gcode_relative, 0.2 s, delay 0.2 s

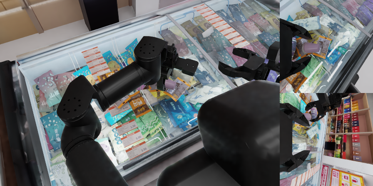R 373 -329 171, 93 26 -26, 27 -96 0, 94. L 431 -119 47, 0 -21 -98, -62 77 -17, 72. Camera 55 204 757, 46 -23 -86, -45 -89 0

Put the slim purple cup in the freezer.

T2 G91 G1 X-0.5 Y-0.8 Z-4.7 A0.0 B0.0 C0.0 S65.1
